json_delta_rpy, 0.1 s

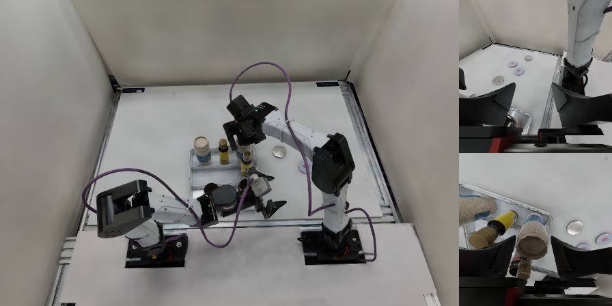R 339 -17 124, 39 16 -91, 36 -93 -1, 77. L 126 -107 182, 35 -94 0, -94 -35 0, 85. Camera -189 35 950, 51 1 -86, -2 -100 -2

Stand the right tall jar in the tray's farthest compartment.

{"right": {"position": {"x": -3.3, "y": -1.5, "z": 6.9}, "grip": 0.90}, "left": {"grip": 1.00}}
